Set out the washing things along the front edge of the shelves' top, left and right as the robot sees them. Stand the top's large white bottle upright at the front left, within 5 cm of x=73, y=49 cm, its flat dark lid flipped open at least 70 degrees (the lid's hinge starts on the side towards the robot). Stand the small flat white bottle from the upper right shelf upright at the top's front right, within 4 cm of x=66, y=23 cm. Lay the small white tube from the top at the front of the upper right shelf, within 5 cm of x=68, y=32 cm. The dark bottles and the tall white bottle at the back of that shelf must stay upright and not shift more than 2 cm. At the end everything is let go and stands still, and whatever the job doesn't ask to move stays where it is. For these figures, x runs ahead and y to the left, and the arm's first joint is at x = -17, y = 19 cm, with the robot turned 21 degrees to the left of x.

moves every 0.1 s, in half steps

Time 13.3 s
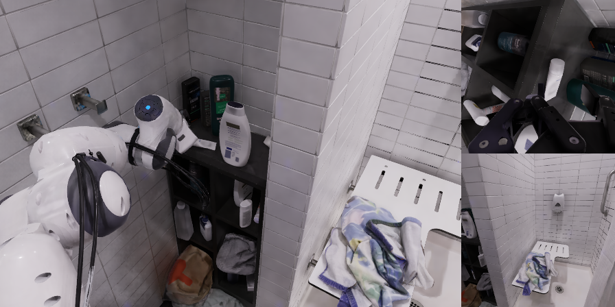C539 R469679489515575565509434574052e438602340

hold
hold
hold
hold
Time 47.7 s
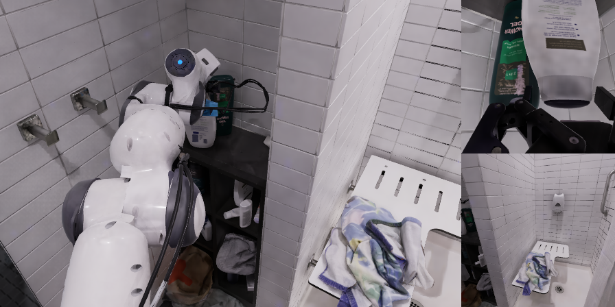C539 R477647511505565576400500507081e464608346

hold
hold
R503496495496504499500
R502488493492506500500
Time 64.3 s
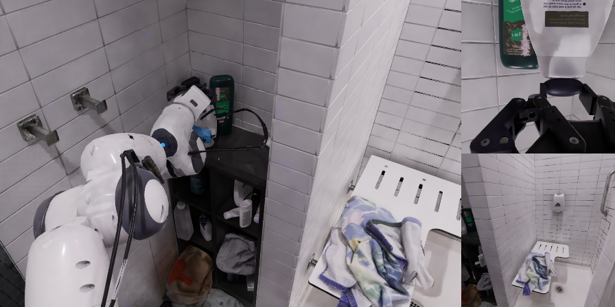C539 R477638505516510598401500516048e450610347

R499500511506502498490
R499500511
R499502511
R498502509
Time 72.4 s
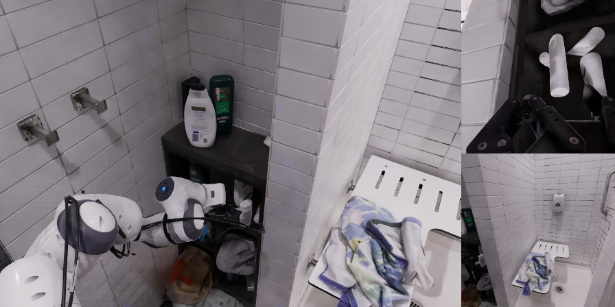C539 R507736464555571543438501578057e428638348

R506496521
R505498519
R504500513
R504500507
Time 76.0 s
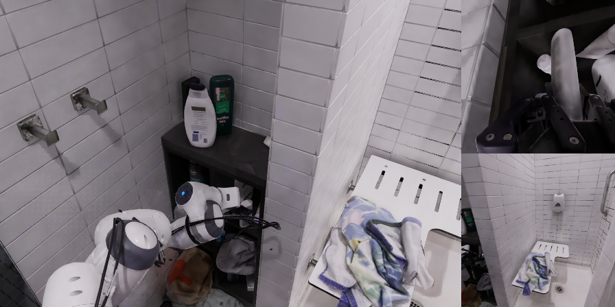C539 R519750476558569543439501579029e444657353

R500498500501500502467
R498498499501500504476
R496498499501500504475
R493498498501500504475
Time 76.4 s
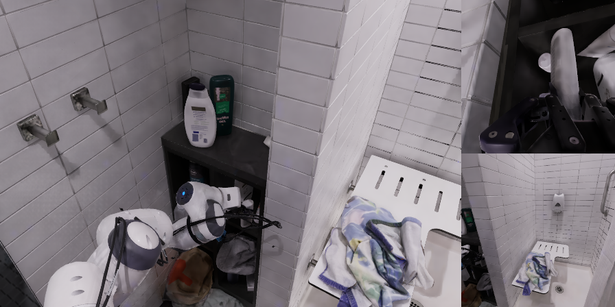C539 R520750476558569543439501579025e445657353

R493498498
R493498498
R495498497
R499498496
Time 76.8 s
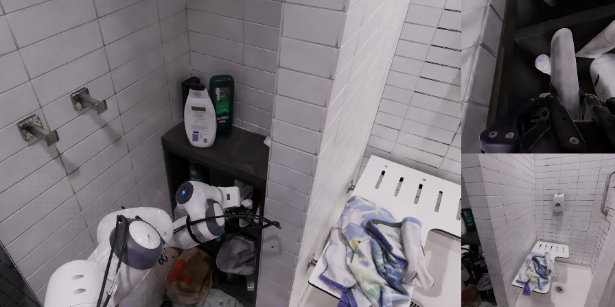C539 R519750476557570544439500579025e445656353

R503490495
R503480495
R503468497
R501456498
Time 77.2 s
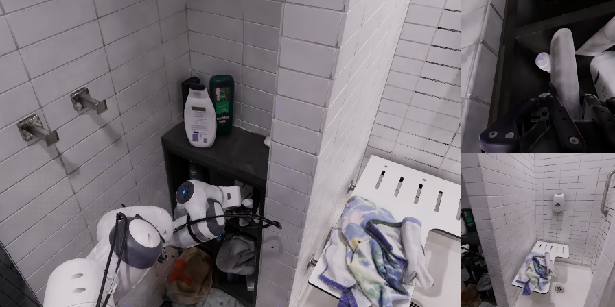C539 R519749476556570544439499579025e445655353

R501462496
R498474494
R498486494495498497490
R500494494495496495490
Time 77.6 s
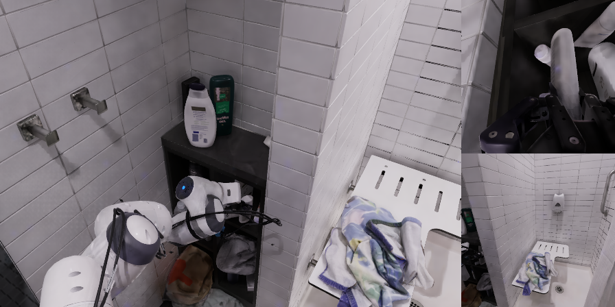C539 R519745476556570544440498580025e444652353

R500496494495496495490
R501494496496496495490
R501494498
R502492499
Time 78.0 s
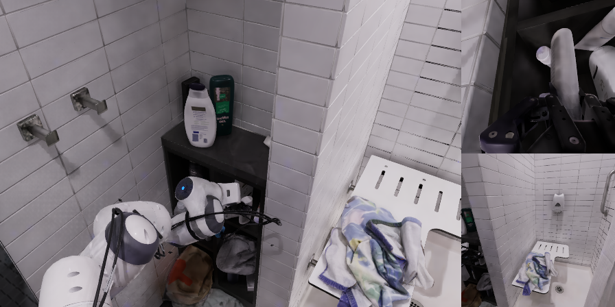C539 R519746476556570544439500579025e444652353

R502492499
R504492501
R502496501
hold
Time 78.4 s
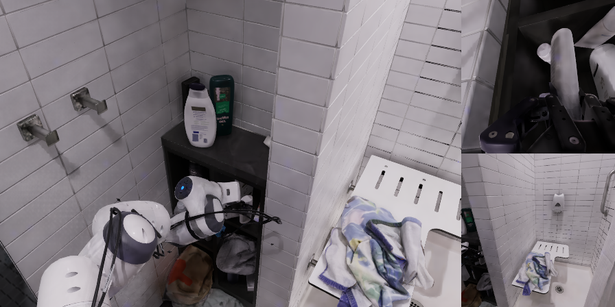C539 R519744476557569544438501579025e443651353

hold
hold
hold
R490482478
R480460456
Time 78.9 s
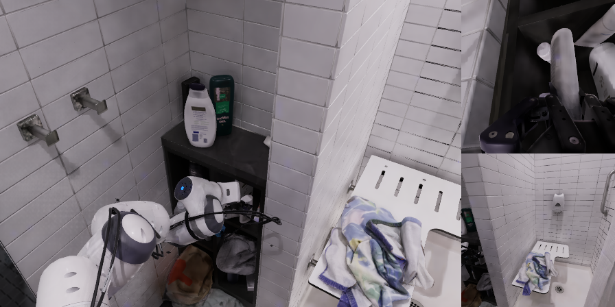C539 R519743475557569545438500579025e442650353

R466430428
R454406407497500503490
R451384397495500504490
R452372395495498505490
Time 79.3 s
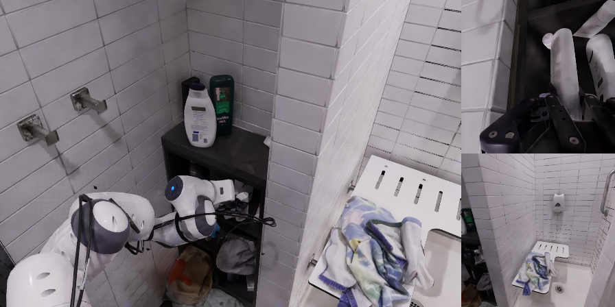C539 R514730467558567547437500578025e432636349

R461364403493498506490
R468360413493496506490
R478356434494494508490
R482352451496492507490
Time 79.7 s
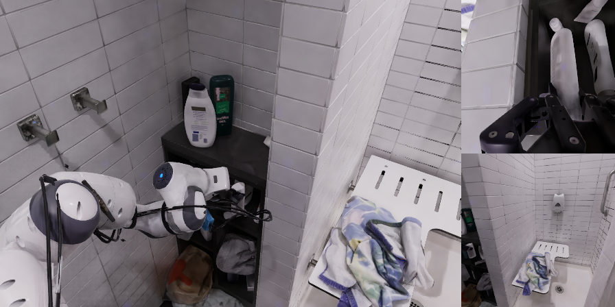C539 R510709457557567547436501577025e425616342

R489350468495490505490
R494348477495490505490
R502352491493490506490
R507354504493490506490
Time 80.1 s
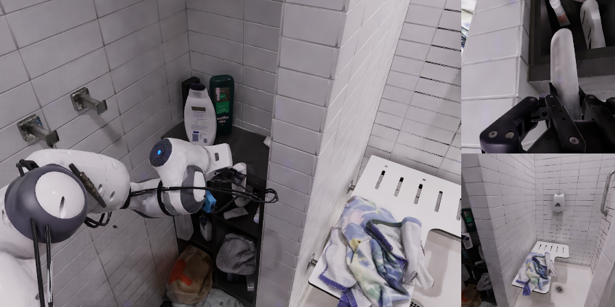C539 R511686455555567550432500574025e427600334

R521386530493490506490
R530414550495490505490e574454496
R539438568495492504490
R548464584496492501490
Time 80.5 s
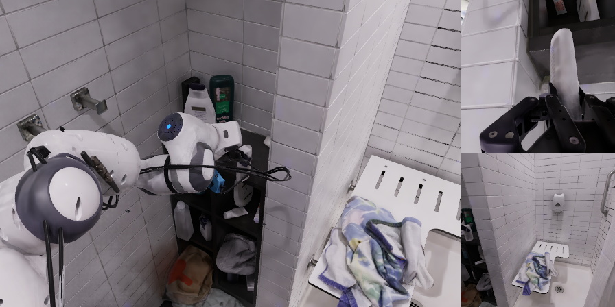C539 R515674460551569551430500571025e435593331

R550480590498494501490
R545490587
R539500581
R532508572
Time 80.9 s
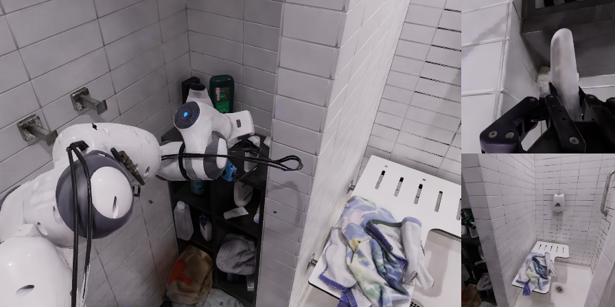C539 R521673468549570552428498570025e443595336

R526512563
R521516552
R516516543
R514516538
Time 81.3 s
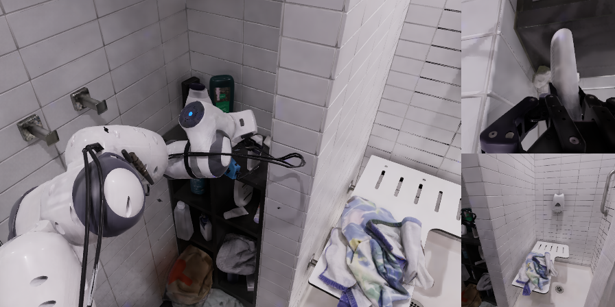C539 R523675472549570552428499569025e445599340

R511516532
R510516528
R509516526
R509512525
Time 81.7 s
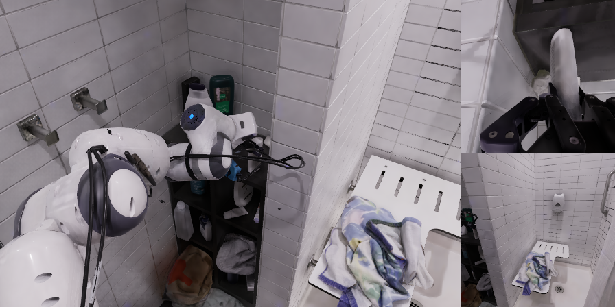C539 R524678473550570551428500569025e446601341

R509506525
R507502525
R506502523
R506502523
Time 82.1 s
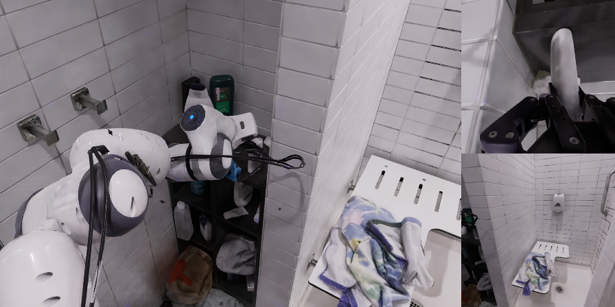C539 R524679473550570551428501569025e446602342

R506502523
R506502523
R508502521
R504502515
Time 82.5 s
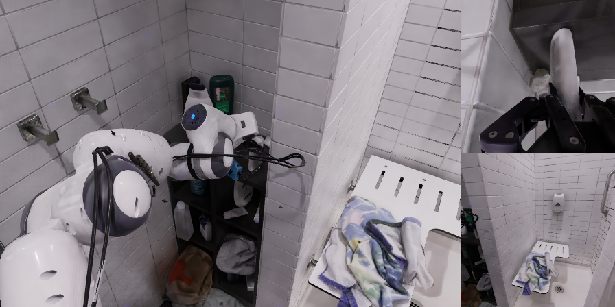C539 R525679476550569552427500569025e447603343

R502502508
hold
hold
R497502497
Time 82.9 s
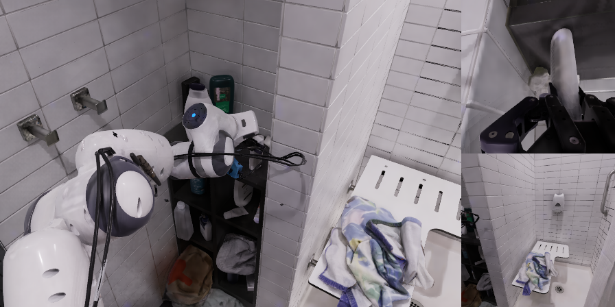C539 R525679477550569552428500569025e447604343

R497502497
R497502497
R499502496
R499502496
R497502497
R499502496
R499502496
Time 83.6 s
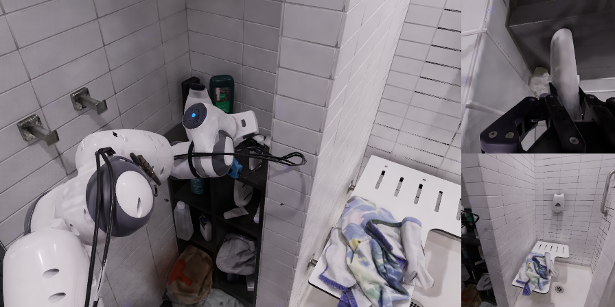C539 R525679477550569552428500570025e447604343

R499502496498498501534
R499502496498498501534
R499502496498498501533
R501496498500498500524
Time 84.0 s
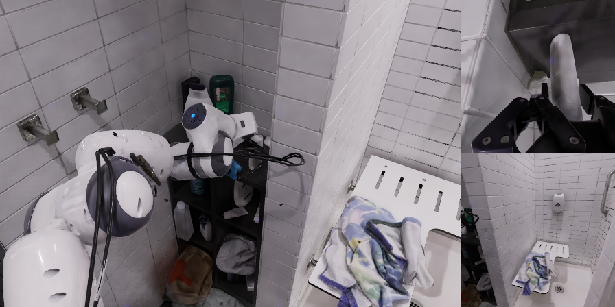C539 R524680476550570551428500569049e447604343

R504492499502500499515
R506490498502500499505
R504490499
R502490499
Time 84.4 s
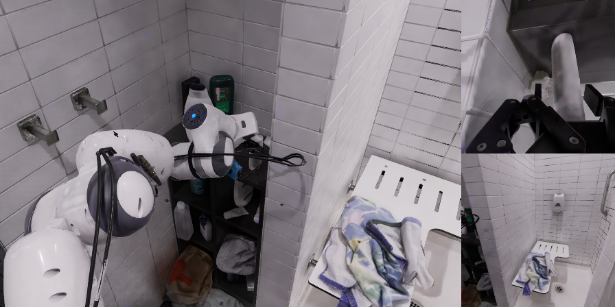C539 R525680476550570551428500570059e447604343

R500490500
R498492501
R499494498
R499498498
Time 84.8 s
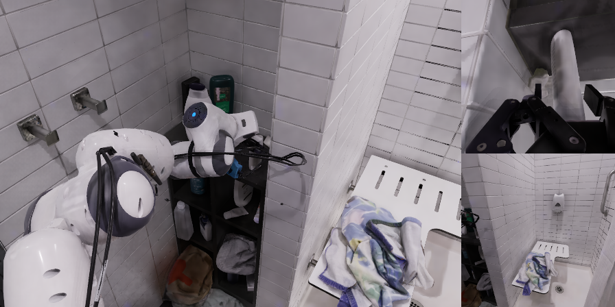C539 R525679476550570552428500570059e448604343

hold
hold
hold
R489490491
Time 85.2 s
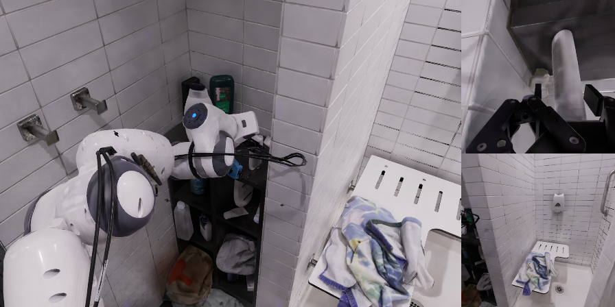C539 R525679476550570552428500570059e447603343

R481478482
R469462471
R463452463
R450440454
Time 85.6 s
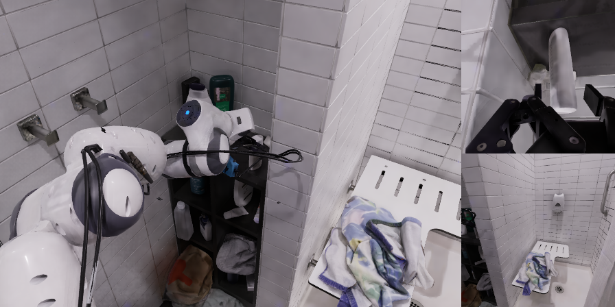C539 R521673474550569552427501569059e444599339

R438432447
R432420427
R432410411497504505500
R452436424498504507500
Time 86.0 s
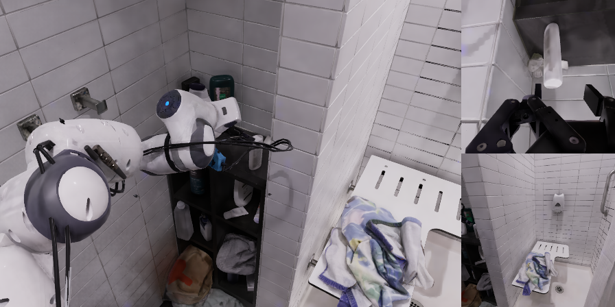C539 R512660466551567554426502568059e437591330

R471466446496504507500
R490492470498504507500
R502502485499506504500
R503500495
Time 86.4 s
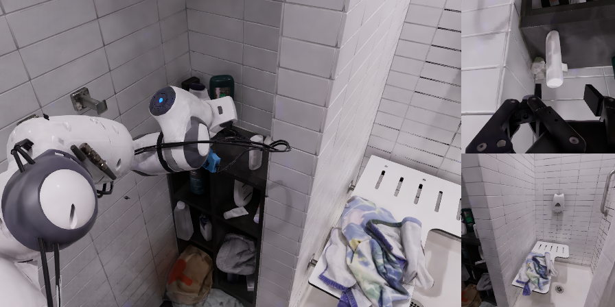C539 R510659460549569552427501568059e435586324

R500494500
R497492503
R499492502
R499494504
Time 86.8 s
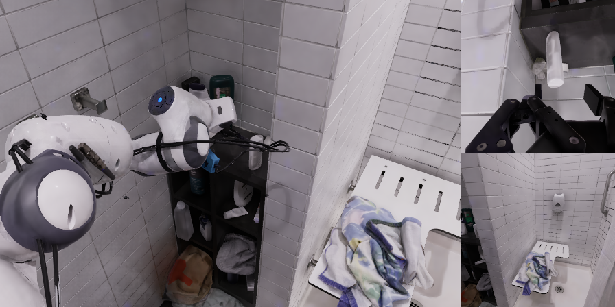C539 R510658460550569552428500569059e435586324

R501496504
R502496506
R501498504
R501498504
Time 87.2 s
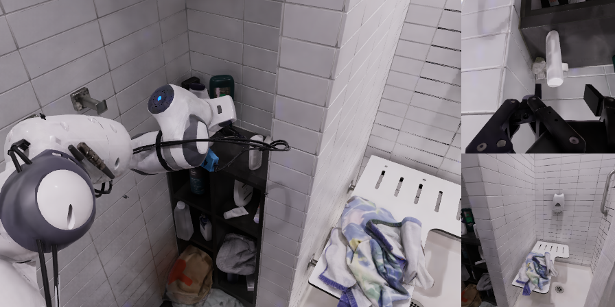C539 R510658460550570552428500569059e435586324

hold
hold
hold
hold
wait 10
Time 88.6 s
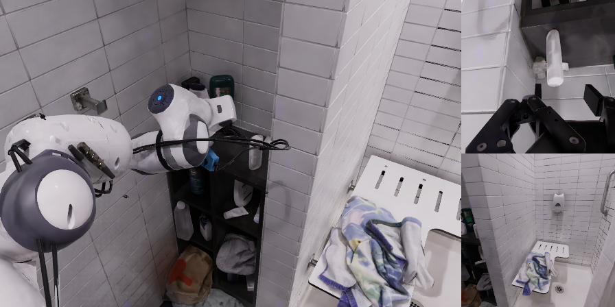C539 R510658460550569552428500569059e435586324

done
